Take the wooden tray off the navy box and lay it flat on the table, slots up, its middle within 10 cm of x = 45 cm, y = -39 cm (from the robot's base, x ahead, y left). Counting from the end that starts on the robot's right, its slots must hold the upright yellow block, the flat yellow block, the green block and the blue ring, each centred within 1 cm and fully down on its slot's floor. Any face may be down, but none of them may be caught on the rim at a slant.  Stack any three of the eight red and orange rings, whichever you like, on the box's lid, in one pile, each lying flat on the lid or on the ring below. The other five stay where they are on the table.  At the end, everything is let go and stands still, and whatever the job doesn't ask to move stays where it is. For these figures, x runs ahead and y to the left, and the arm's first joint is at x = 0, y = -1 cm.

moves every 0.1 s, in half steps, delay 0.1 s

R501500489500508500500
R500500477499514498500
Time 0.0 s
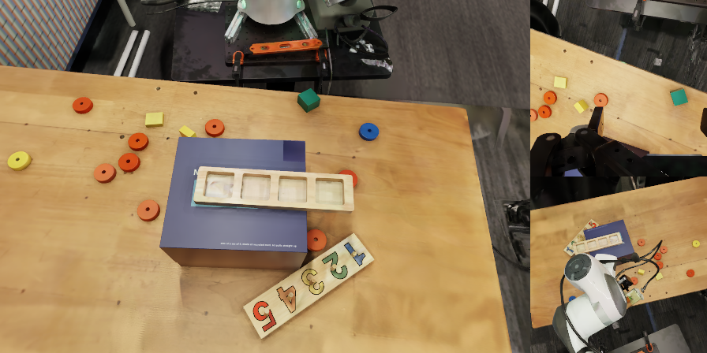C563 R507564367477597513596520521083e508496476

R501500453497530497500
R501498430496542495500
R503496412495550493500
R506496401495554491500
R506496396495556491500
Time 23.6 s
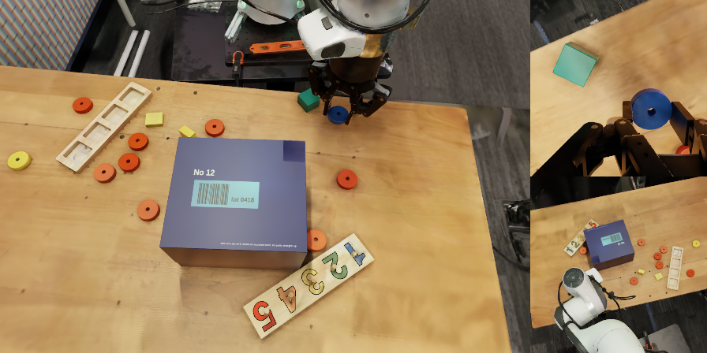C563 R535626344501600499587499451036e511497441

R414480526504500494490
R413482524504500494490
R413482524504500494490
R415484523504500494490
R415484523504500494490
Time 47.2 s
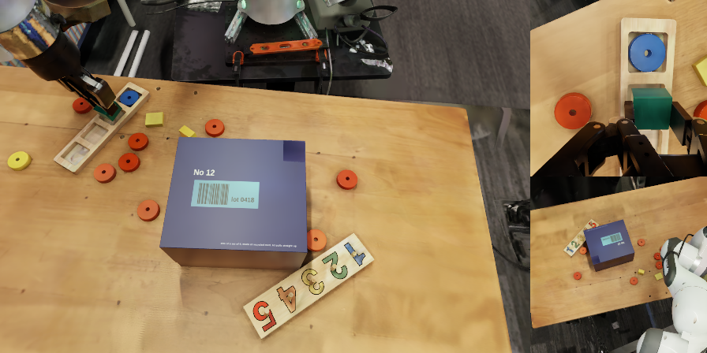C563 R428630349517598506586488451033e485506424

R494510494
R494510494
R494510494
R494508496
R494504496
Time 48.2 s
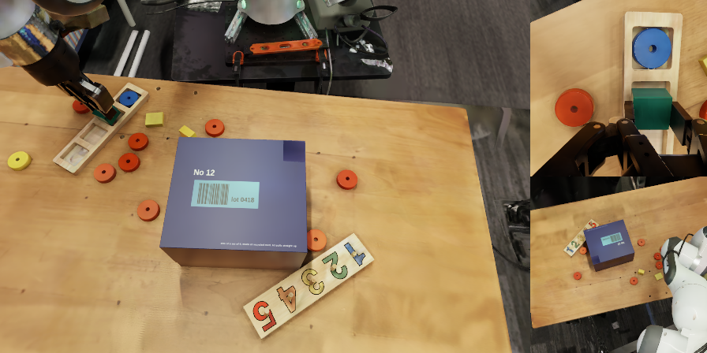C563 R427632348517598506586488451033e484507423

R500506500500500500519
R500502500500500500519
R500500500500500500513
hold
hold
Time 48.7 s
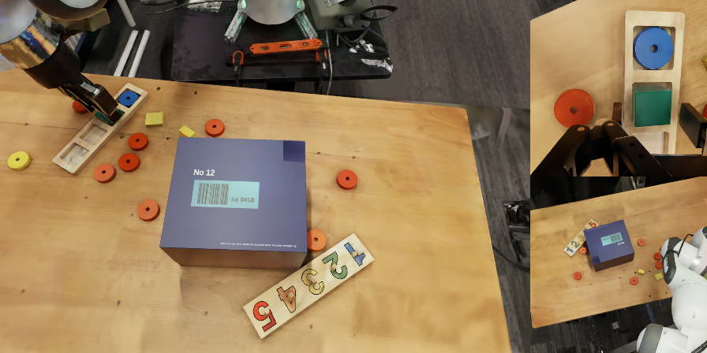C563 R427633348517598507586488451052e484507422

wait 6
R501488502
R501478502
R515462501499490503505
R531448504498480505505
R553450507497468510510
R570456514496458512506
R583470520496454514510
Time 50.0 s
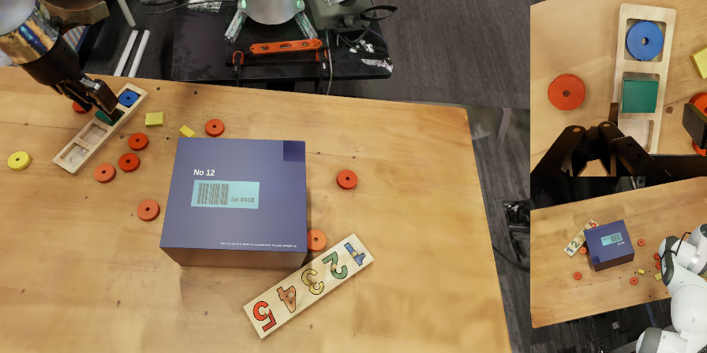C563 R431627346514599506592489462062e487505425

R586480521493452515505
R584492524491450516506
R583500524491450516500
R574514525490452514500
R564520525491458511500
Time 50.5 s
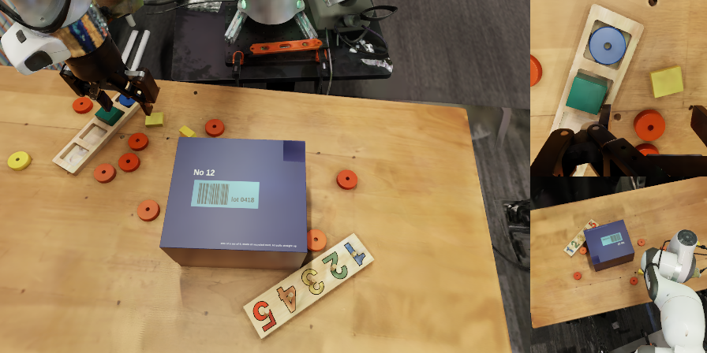C563 R445627345505600503600496491070e492501431

R548520523493466511500
R531522521494478508500
R517520519496486506500
R510518518498492505500
R507516514499496503500
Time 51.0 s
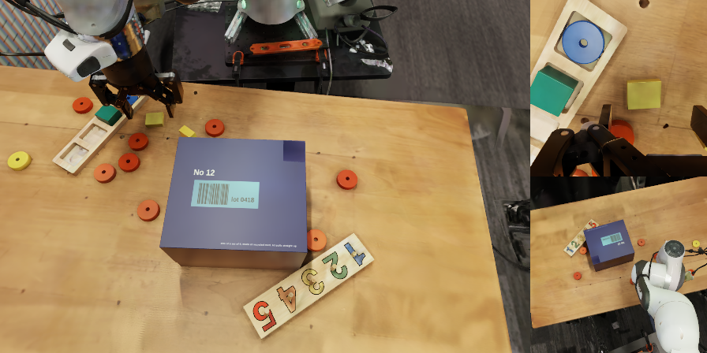C563 R450632346501600500600499505070e494500433

R508516512
R508518510
R507522508
R508522506
R508516504
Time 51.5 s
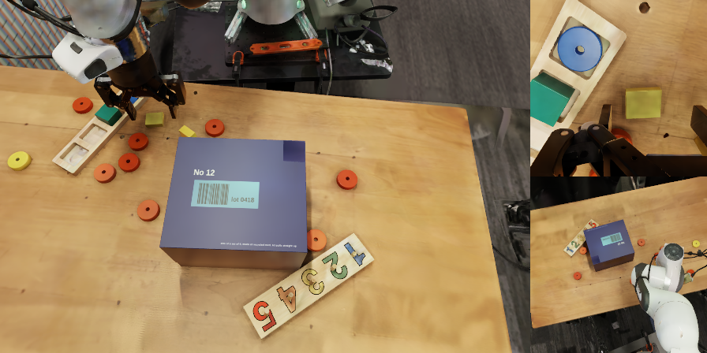C563 R451635347501600500600499505070e494500433

R508510504
R506506504
R506504504
R506504504
R506502504
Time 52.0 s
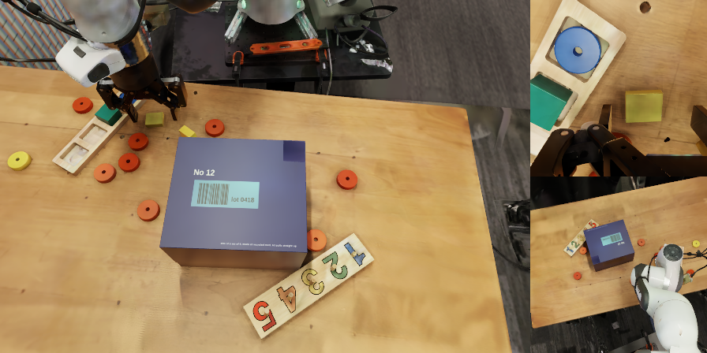C563 R451636347501600500600499505070e494500432

R506502504
hold
hold
R497496503
R496496501
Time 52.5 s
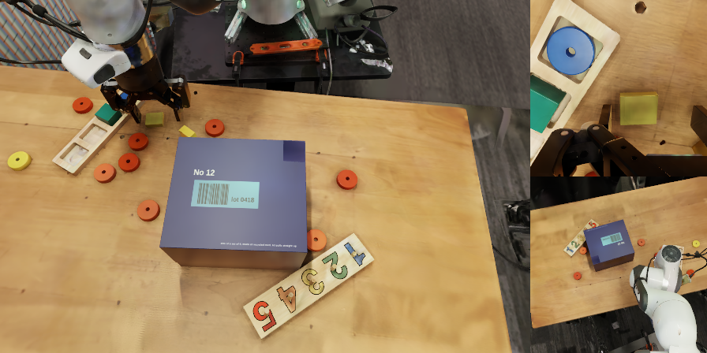C563 R452637348500600500600500506070e494500432

R496496501
R498496501
R500496500
R502496499
R502496499
hold
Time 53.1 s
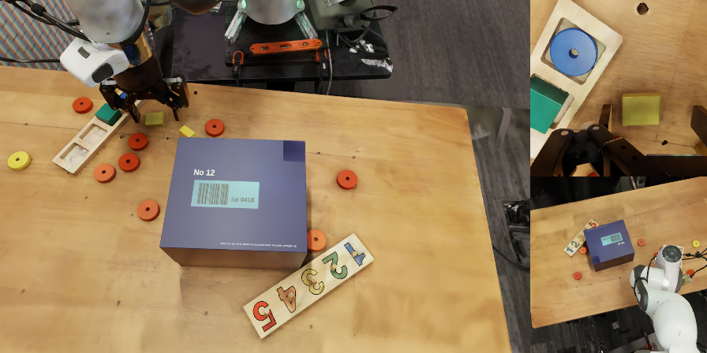C563 R452637348500600500600500506070e494500432

hold
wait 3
R495502504501496502500
R491504503501494502500
R486504503501492502500
R482506502500492500500
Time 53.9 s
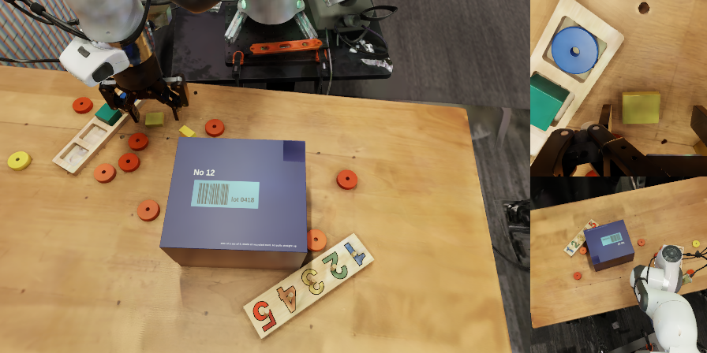C563 R451636348500600500600500508070e494500432

R483506500500494500500
R487506498
R490506497
R492506496
R492506496500500500460
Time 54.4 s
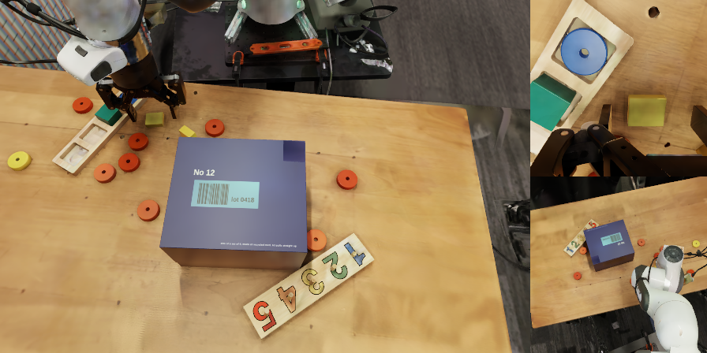C563 R450636348500600500599500511070e494500432

R494506496500500500460
R496506495500500500460
R498506494500500500460
R499504492500500500460
R499504492500500500460
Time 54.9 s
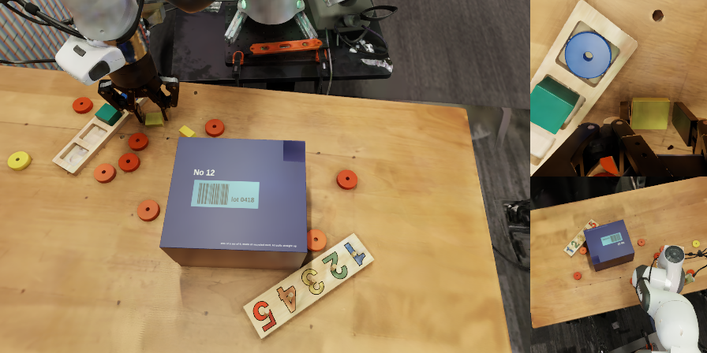C563 R449637349500600500599500511032e494500432

R499502492500500500468
R501502496500500500468
R499502498500500500468
hold
hold
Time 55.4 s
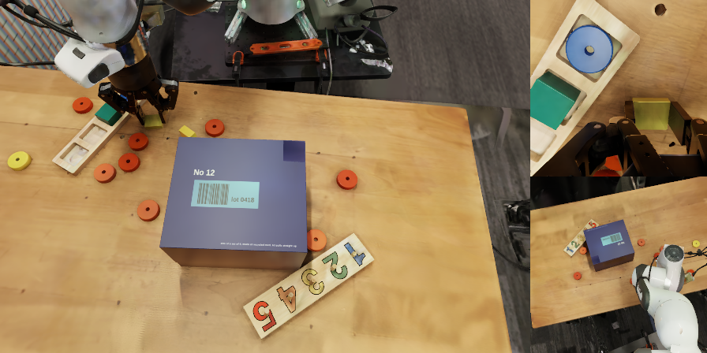C563 R449637348500600500599500511032e493501431

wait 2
R501490502
R501480502
R493456498503512497490
R483434495507522495490
R468426492510536492490
R454424489511546490490
R440436487511552488490
R432452481512554487490
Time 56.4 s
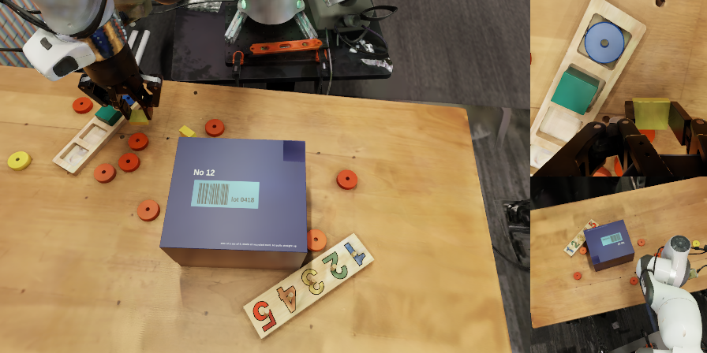C563 R444629345503600502600497496032e492501431

R426472477514554485490
R425486473514554485490
R426500471512552485490
R435506472511546488490
R447506476511538488490
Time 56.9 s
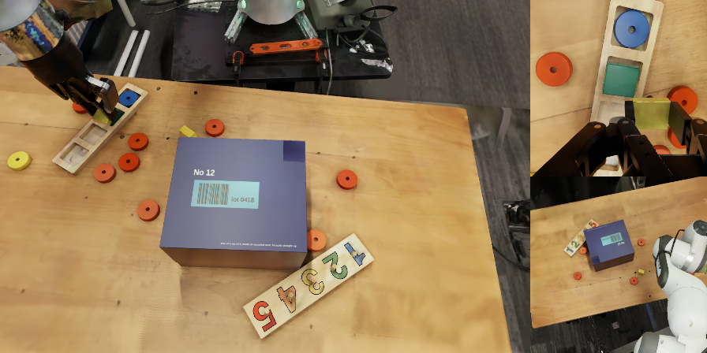C563 R430625341512599505593490465032e487505425

R467500484510526492490
R482504489507518495490
R494506494505510496490
R499508498505508496490
R500506500504506499490
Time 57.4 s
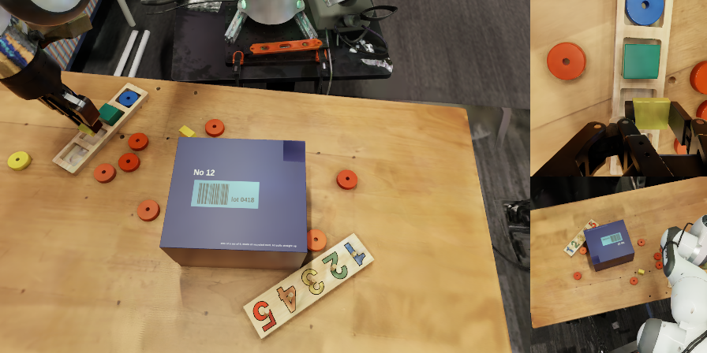C563 R424629338516598506588488454032e482510418

R498506501504506499490
R496504499502506499490
R495504498502506499490
R495504498
R495498498
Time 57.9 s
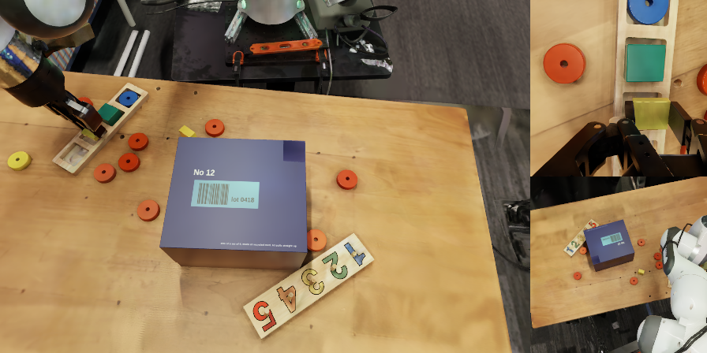C563 R424632339517598507588488454032e481512416

R497494497
R497490497
R497488497
R497488497
R497488499
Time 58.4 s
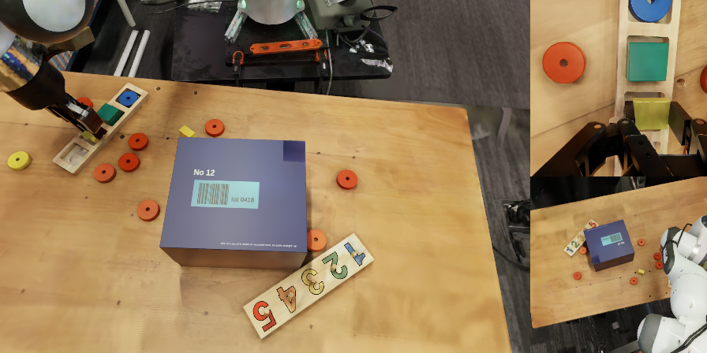C563 R423633338517598507588488453032e481513416

R501490502
R503494503
R506494504
R508496504
R508496504
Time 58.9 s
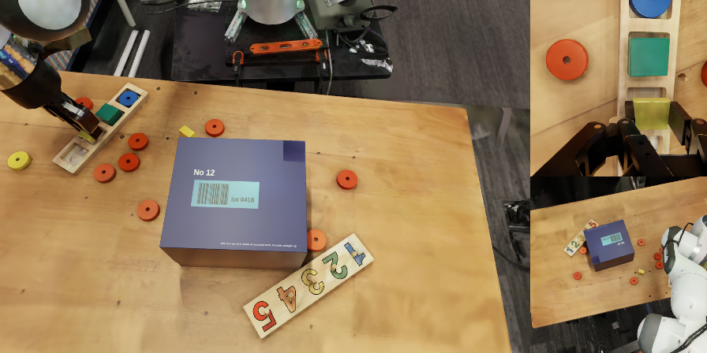C563 R423632338517598506587488452032e481513416

R506496504
R504496505
R504496505
R504496505
R504498505
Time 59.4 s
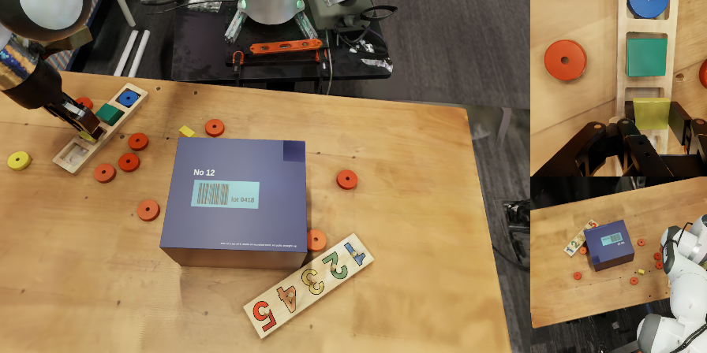C563 R423632338517598507587488452032e481512416

R503500503
hold
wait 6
R499500503
R498502505
R497506503
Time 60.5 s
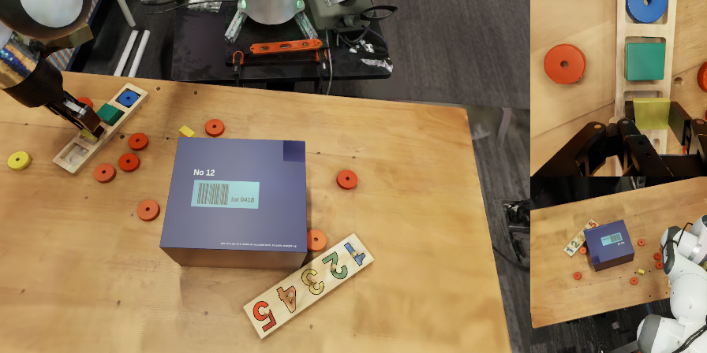C563 R424632339517598507587488452032e481512416

R496508501
R489508498
R481508494
R481506494
R481506494
R483506493
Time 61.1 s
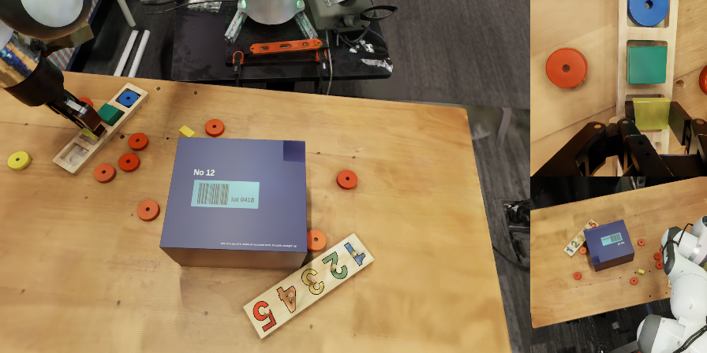C563 R424632339518598507586488451032e481512416

R484506491
R486506490
R486506490
R488508489
R490508491
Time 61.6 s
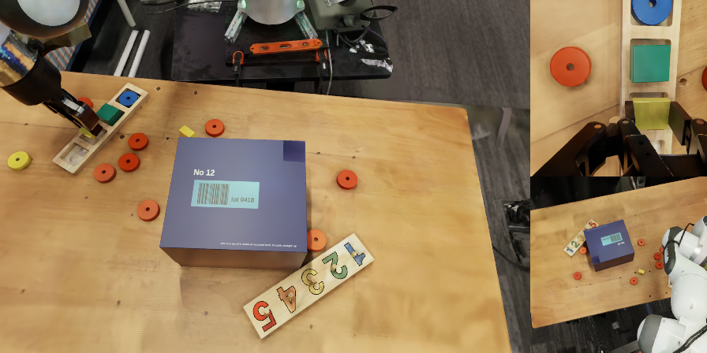C563 R422632339517598507586488451032e481512416

R495510491
R498512494
R501508496
R501508497
R502508499500502500519
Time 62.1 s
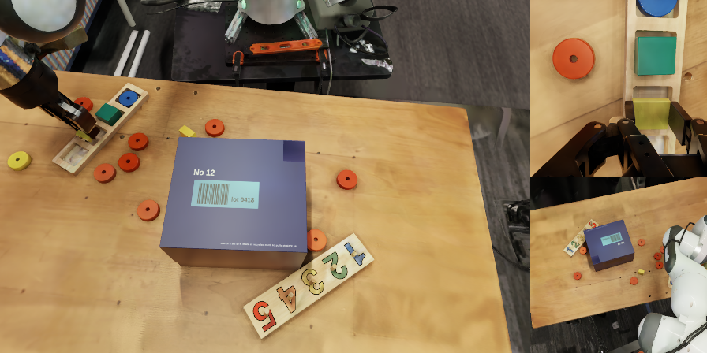C563 R421633338517598507587488452032e480513415

R502508499500502500519
R502508499500502500519
R502506499500502500513
R504502499500502500505
R504496499
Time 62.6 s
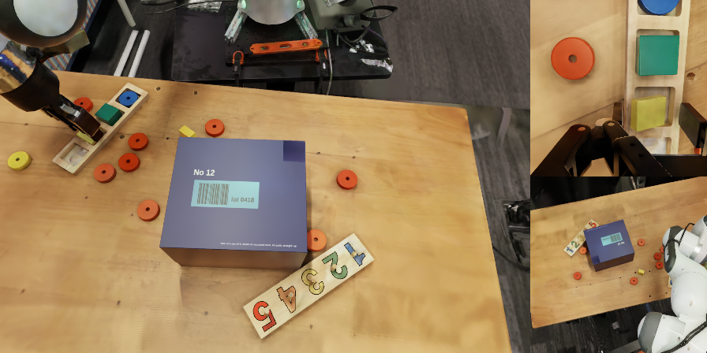C563 R421634338517598507587488452051e480514414

R503494501
R503494501
R501494502
R503494501
R503494501
R503496503
R503484503
R503474503
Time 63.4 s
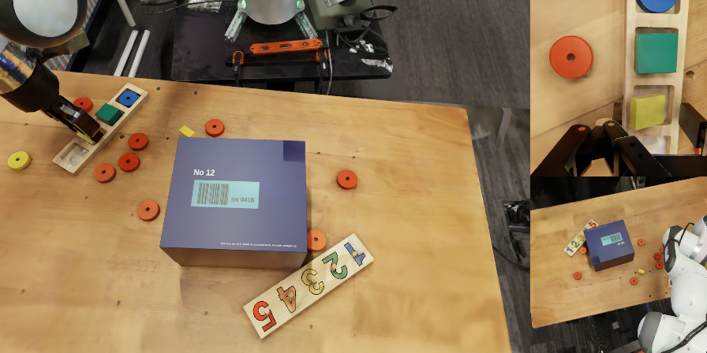C563 R421634338517598507586488451051e480514415

R520462504498486501509
R535456505499474503509
R552462510501458504514
R563470518502448506507
R569482523502442506513
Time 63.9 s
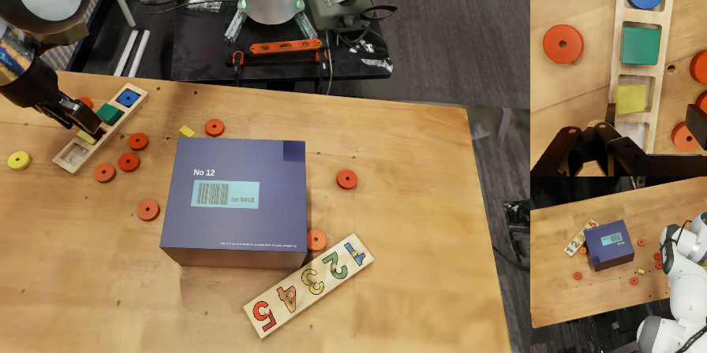C563 R425628335514599506592489463068e483511417

R570488524500440506507
R565492524498438507513
R563496523496438508507
R560498521496438508506
R560498521496438508500
